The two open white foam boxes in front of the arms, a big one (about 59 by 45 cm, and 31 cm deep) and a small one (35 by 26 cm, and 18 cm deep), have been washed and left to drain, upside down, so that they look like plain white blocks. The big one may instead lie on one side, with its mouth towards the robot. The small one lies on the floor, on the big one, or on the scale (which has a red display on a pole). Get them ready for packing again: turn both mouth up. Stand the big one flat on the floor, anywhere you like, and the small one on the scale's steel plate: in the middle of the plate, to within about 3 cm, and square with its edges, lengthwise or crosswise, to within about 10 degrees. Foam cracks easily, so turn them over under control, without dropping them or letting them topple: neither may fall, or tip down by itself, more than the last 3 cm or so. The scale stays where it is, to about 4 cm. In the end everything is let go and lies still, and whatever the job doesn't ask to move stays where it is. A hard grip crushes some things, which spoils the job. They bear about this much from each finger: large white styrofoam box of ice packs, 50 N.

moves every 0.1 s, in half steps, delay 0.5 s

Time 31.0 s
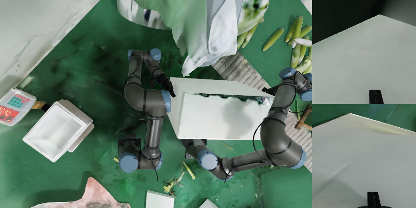C598 R720777231448569451495440420000 L571775239546454424497585447001

R522516501492502503500 L531516509492502501500
R516512500494502501500 L523512507494502501500
R512510502 L519510505
R510510501496502501500 L519510505496500501500
R506508501 L514508502
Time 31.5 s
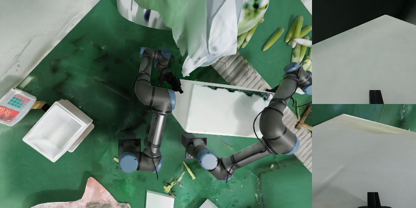C598 R735785229444559442493426433000 L586783245543442431493574433001

R500504500 L508504499
L504500499
L504500499
L504500499
L504500499
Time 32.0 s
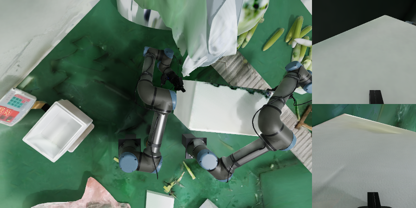C598 R739787229443556440492424436000 L590785247542439433492571430001

L504500499
L504500499
L504500499
L504500499
L504500499
L504500499
L504500499
R496506499496500501500 L504506499498500502500
R496512499493500503500 L504510499494500501500
R496516499492500503500 L504514499492500501500
R496518501492500503500 L502516498492500501500
R498514502492500501500 L502514498494500501500
R498514502494500501500 L502512498
R513502482 L484504498
R528494462 L466498495
R550482433518488499500 L443490492502500500500
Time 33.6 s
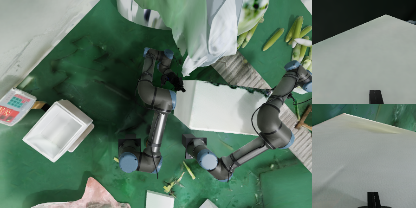C598 R739789229442554438493421439000 L590787247543437435491568427001

R561476418539478496500 L436484493508500503500
R555470401560466493500 L439482487508500503500
R546468396564462493500 L450480485506502501500
R531466387568458492514 L461476478502502498514
R525464386568458490513 L467474477500500500513
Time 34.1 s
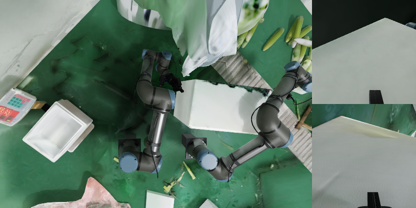C598 R742790225442552437493420440000 L587789246543435437491566426001

R515464383568458488531 L473472476500500500531
R511462384567456486519 L477472476500500500519
R509462382565456483536 L479470477500500498537
R507464382567458482523 L479470475498500500528
R503466385566458479536 L477470474498500500535
